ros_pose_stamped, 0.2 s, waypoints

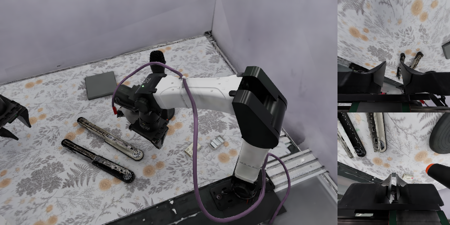R 210 -94 81, 8 9 -99, 64 -77 -2, 11. L 367 295 141, 11 11 -99, 71 -71 0, 46. Camera -124 -19 729, 55 -19 -82, -34 -94 -1
right_pose: {position: {x: 0.2096, y: -0.0939, z: 0.0812}, orientation: {x: -0.940, y: -0.336, z: -0.054, w: 0.028}}
right_gripper: {position: 0.0115}
left_pose: {position: {x: 0.3670, y: 0.2955, z: 0.1413}, orientation: {x: -0.921, y: -0.382, z: -0.073, w: 0.031}}
left_gripper: {position: 0.0463}

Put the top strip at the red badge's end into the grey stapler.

right_pose: {position: {x: 0.2244, y: -0.0638, z: 0.0891}, orientation: {x: -0.942, y: -0.335, z: -0.031, w: 0.014}}
right_gripper: {position: 0.0072}
left_pose: {position: {x: 0.3670, y: 0.2953, z: 0.1413}, orientation: {x: -0.921, y: -0.382, z: -0.073, w: 0.031}}
left_gripper: {position: 0.0465}
